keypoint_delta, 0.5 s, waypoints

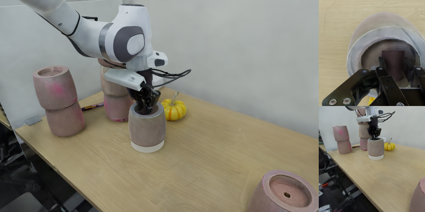R -53 402 631, 5 100 5, -81 1 59, 31. Camera 556, 0 52 85, 100 0 0

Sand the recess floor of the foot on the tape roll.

R510512489474501520524501483
